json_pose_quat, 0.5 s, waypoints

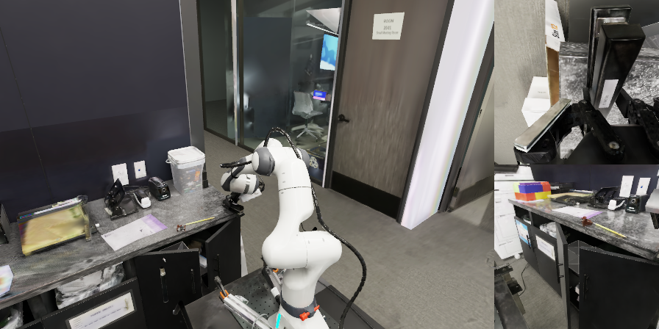R 734 -160 44, 43 7 -90, -15 99 1, 35. Camera -542 554 923, 77 -49 -40, -54 -84 0
{"arm": {"position": [0.734, -0.160, 0.044], "rotation": [0.221, -0.072, 0.972, 0.021], "gripper": 0.035}}

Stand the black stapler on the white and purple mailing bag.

{"arm": {"position": [0.733, -0.158, 0.072], "rotation": [0.216, -0.074, 0.973, 0.018], "gripper": 0.000}}
